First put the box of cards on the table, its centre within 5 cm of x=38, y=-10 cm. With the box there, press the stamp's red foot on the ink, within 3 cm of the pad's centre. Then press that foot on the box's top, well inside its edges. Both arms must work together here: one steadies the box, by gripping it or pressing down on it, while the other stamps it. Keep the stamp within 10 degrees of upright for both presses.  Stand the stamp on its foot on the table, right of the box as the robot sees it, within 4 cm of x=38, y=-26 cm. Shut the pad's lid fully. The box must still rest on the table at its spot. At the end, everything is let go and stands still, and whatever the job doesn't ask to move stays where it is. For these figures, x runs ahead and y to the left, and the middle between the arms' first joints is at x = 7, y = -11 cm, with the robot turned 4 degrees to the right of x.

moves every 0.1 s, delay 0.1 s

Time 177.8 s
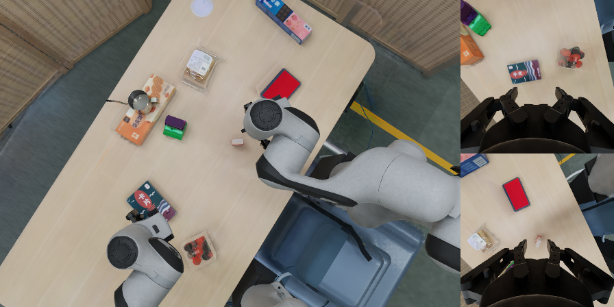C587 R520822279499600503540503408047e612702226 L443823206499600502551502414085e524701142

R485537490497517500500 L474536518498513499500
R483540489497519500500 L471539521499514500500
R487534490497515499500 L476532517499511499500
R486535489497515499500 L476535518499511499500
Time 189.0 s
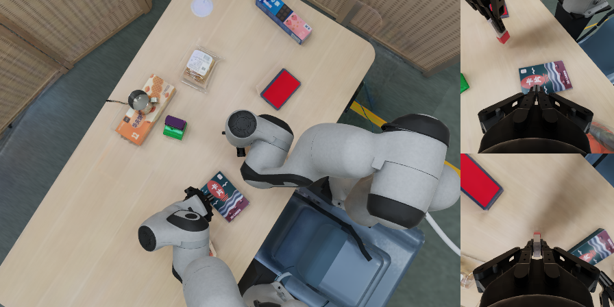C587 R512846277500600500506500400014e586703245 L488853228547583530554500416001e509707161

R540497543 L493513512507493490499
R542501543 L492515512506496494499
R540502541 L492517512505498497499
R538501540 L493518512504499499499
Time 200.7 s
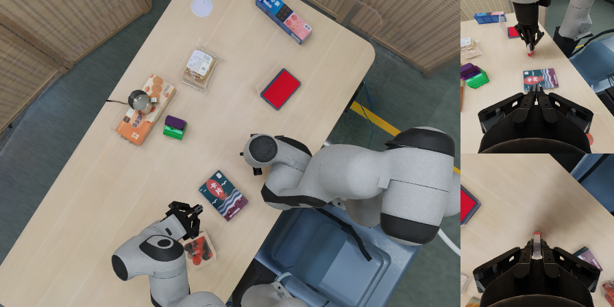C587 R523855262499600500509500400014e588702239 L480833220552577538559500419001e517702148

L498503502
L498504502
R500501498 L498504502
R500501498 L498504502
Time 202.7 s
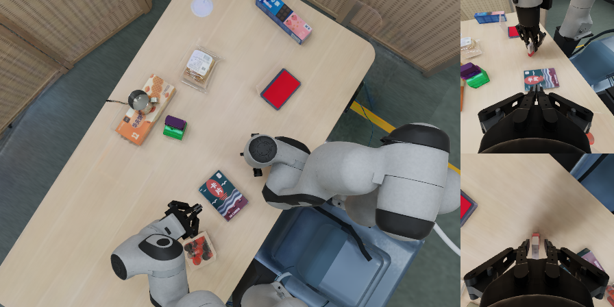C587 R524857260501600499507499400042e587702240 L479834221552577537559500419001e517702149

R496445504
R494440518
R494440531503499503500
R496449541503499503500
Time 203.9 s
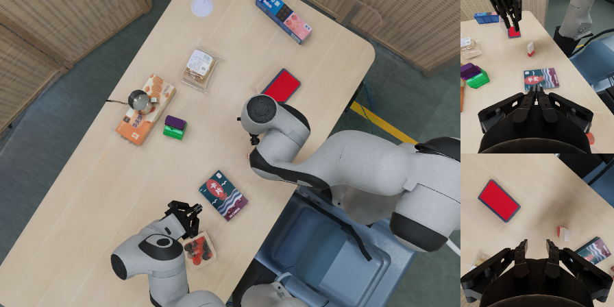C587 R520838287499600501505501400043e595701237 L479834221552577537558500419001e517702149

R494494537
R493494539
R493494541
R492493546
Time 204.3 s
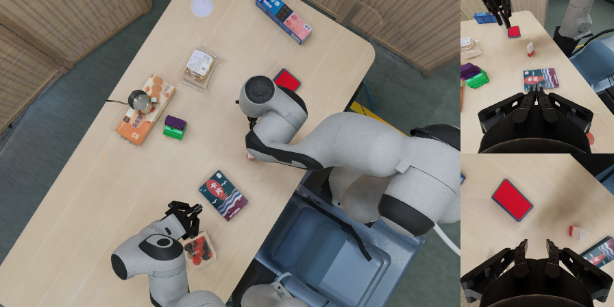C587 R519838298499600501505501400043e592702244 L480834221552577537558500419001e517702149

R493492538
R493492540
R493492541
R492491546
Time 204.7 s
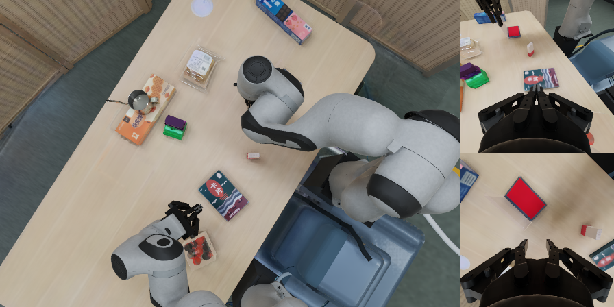C587 R518839310499600500505501400043e588703251 L480834221552577537558500419001e517702149

R493490538
R494492540
R494494542
R495494544500497500500
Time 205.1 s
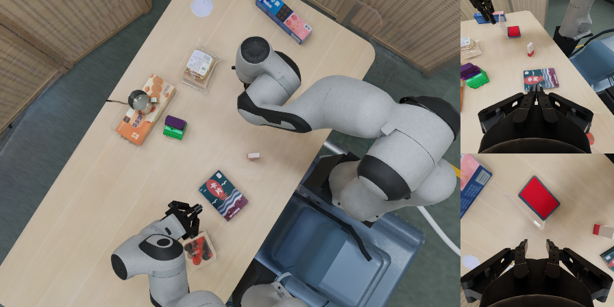C587 R517839322499600500505500400043e585705259 L480834221552577537558500419001e517702148

R495493538
R500499530
R503503521500497499500
R505504515501497499500
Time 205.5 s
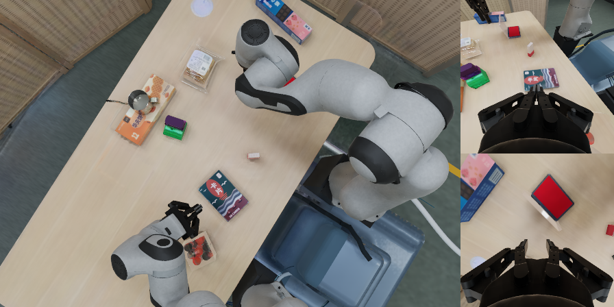C587 R518843331499600499504499400043e582708265 L480833221552577537558500419001e517702148

R504503513501497500500
R502499512502497501500
R501496512502497501500
R500494512502497501500
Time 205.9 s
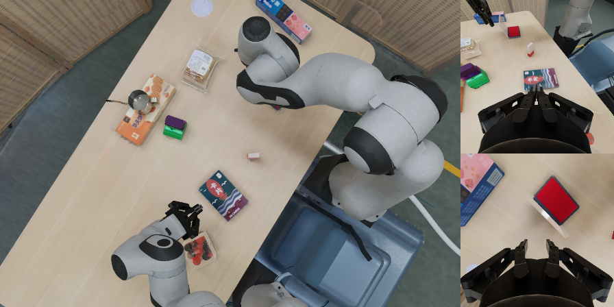C587 R520847333501600498504498400043e581709269 L480833220552577537558500419001e517702148

R500494512502497502500
R499494512503497502500
R500494512503497502500
R499492510503497501500
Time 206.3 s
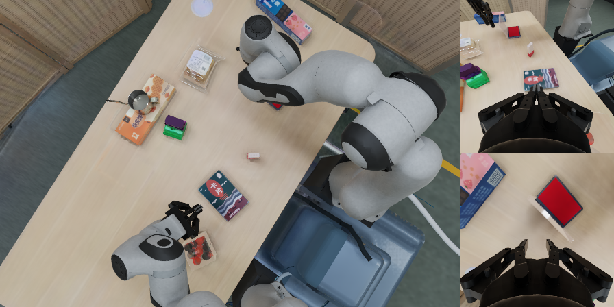C587 R521849335501600498504498400043e580710270 L480833220552577537558500419001e517702148

R498490509502497501500
R497488508502497501500
R496486508502497502500
R496486507503497502500
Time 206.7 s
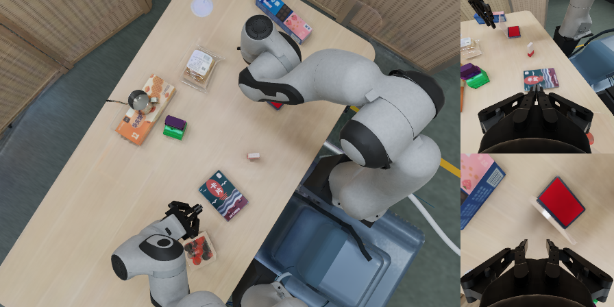C587 R522850335501600498504498400043e580711271 L480833220552577538558500419001e517702148

R496486507503497502500
R497487505502497501500
R499489502
R500491499
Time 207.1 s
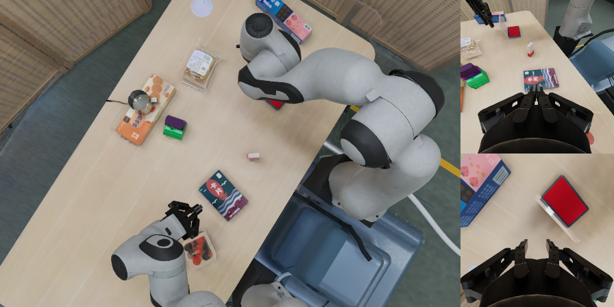C587 R520849338499600500507500400043e580711271 L480833221552577538558500419001e517702148

R502493497
R502494495
R503497495
R504499494
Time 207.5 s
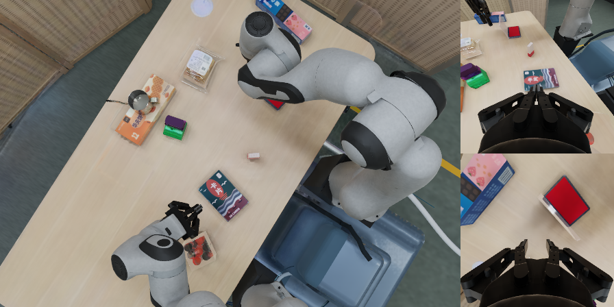C587 R520847338499600501508501400043e581710270 L480833221552577538559500419001e517702148

R503500495
R503501497
R501501498
hold
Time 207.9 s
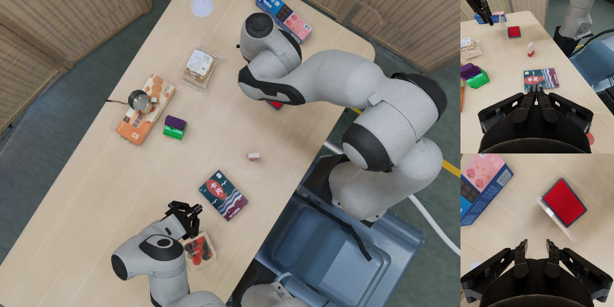C587 R521847337500600500508500400043e581710270 L480833221552577538559500419001e517702148

hold
hold
hold
R512498494500501501460
R525497487500501501460
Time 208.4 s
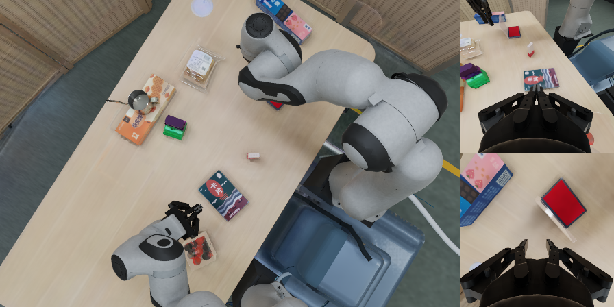C587 R521847336500600500508500400042e582709269 L480833221552577538559500419001e517702148

R538496480500501501460
R533495483500500501473
R532496479501500502488
R531497476501500503500
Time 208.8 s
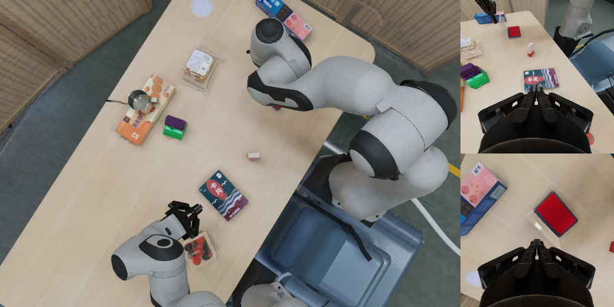C587 R531846331503600499507499400002e585707264 L480833221552577538559500419001e517702148

R533500471501500503500
R527501477501500503500
R528507478501500503499
R527513479502501503499
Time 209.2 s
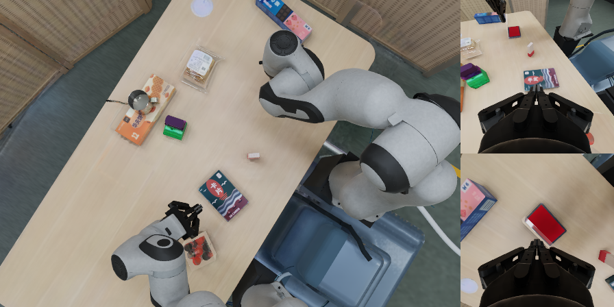C587 R540847322502600499508499400002e589704258 L480833221552577538559500419001e517702148

R526518480501501503499
R522517484501501503499
R516518489501500503499
R510517495501500503499
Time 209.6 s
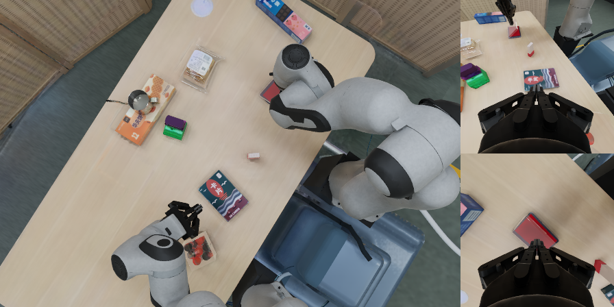C587 R547852316502600499507499400002e590703256 L480833221552577538559500419001e517702148

R506516499501500503499
R504517501
R503517502
R502518503
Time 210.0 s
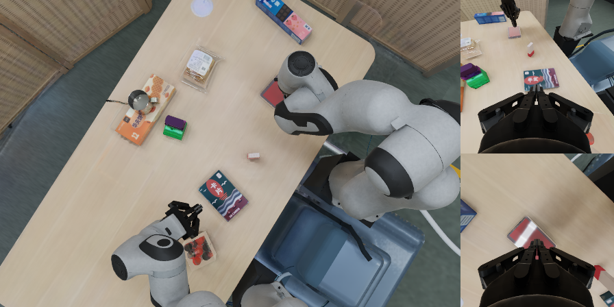C587 R549855314501600500507500400002e590703257 L480833221552577538559500419001e517702148

R501519503
R501520504
R501520504
R501519505
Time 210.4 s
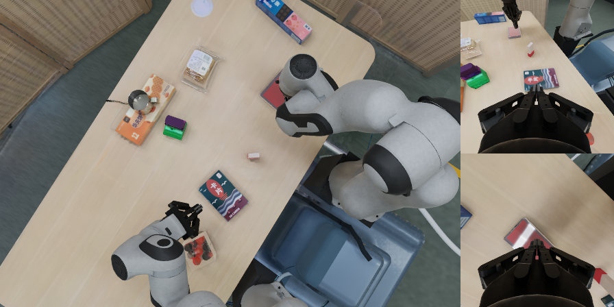C587 R550857313500600500507500400002e590704258 L480833221552577538559500419001e517702148

R500516505
R499513506
R498511506
R498510507
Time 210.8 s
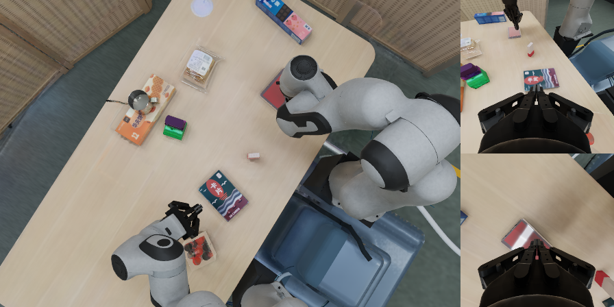C587 R550859313500600500507500400002e589705260 L480833221552577538559500419001e517702148

R498510507
R499509506
R499507505
R498504504
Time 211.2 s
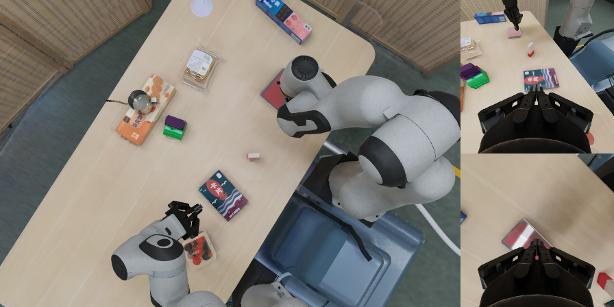C587 R550860314499600501507501400002e588705261 L480833221552577538559500419001e517702148

R498504502
R498504501
R498504501
R498504501
R498504501
R498504501
R498504500
R498504500
R498504500
R498504500
R498504500
R498489500500500499540 L499500500500500500540
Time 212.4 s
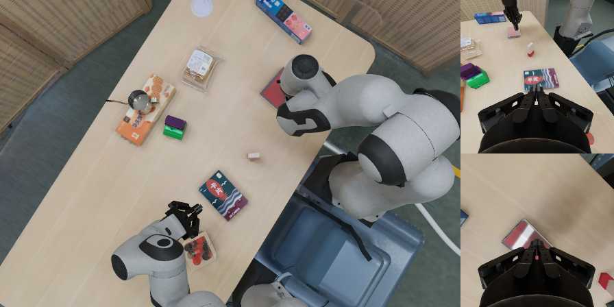C587 R550860315499600501507501400002e588705262 L480833221552577538559500419001e517702148

R498474499500500499540 L499500500500500500540
R499461499500500499540 L500500500500500500540
R500457498500500500540 L500500500500500500540
R501451497500500500540 L500501500500500500540
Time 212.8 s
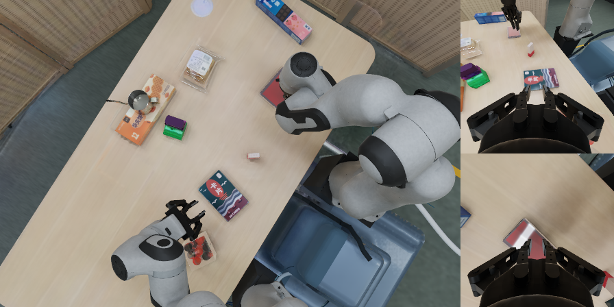C587 R549857316500600500508500400038e589704259 L480833221552577538559500419040e517702148

R501451494500500501540 L500501500500500500540
R502454491500501500535 L500500500500500500532
R501459490500501501524 L500500500500500500520
R501464489500501501512 L500500500500500500508
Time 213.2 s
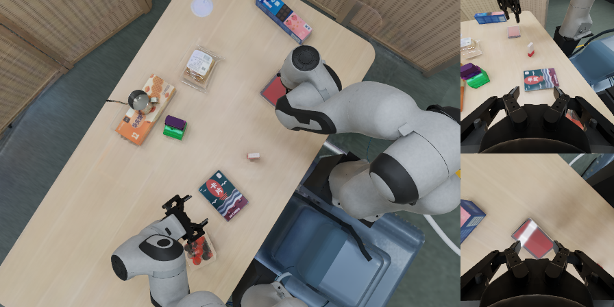C587 R550848317500600501508501400085e594702252 L480833221552577538559500419084e517702148

R500469489
R500473488
R500475488
R500475487
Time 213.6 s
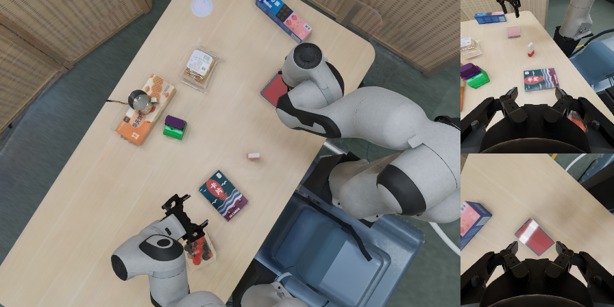C587 R550844318500600501508501400085e596701247 L480833221552577538559500419084e517702148

R499474487
R499476488
R499478488
R499481488
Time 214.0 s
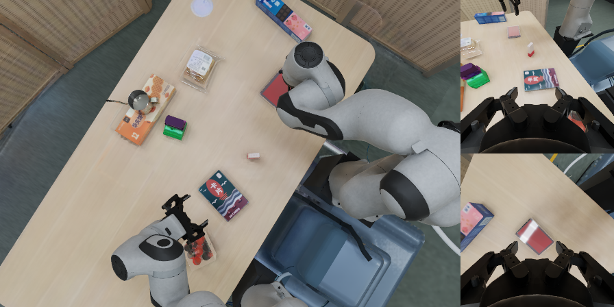C587 R550841318500600501508501400085e597701245 L480833221552577538559500419084e517702148

R499483487
R499484487
R499485487
R498485490
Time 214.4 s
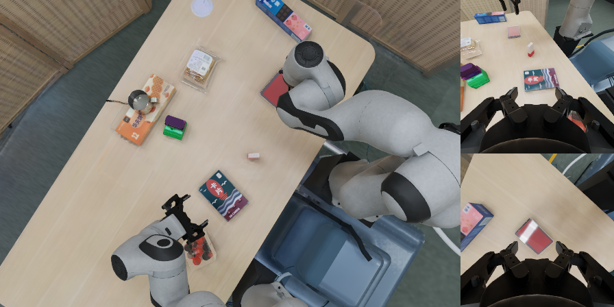C587 R550841316501600499507499400085e598701243 L480833221552577538559500419084e517702148

R499486494
R500489497
R501493499
R501497500
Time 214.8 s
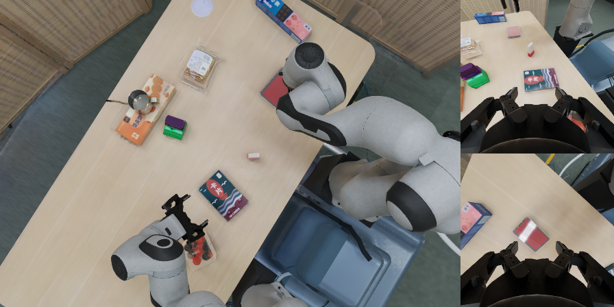C587 R550837314499600500507500400085e600701240 L480833221552577538559500419084e517702148

hold
R500502502
R499502502
R499502502
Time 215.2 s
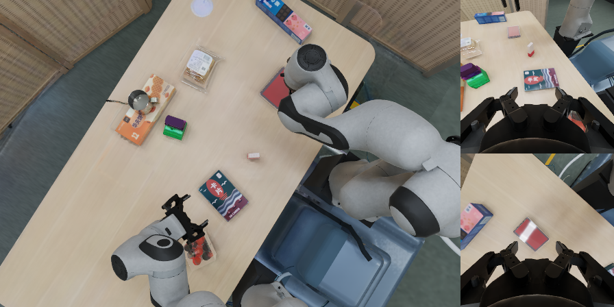C587 R550837314499600500507500400085e601701238 L480833221552577538559500419084e517702148

R499502502
R499502502
R499502502
R499502502
R499502502
R499502503
R499502502
R499502502
R499502502
R499502502
R498502502
R498501502
R498501502
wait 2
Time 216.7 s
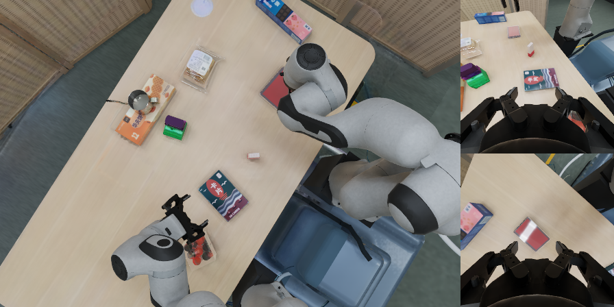C587 R550837314499600500507500400085e600701239 L480833221552577538559500419084e517702148

done
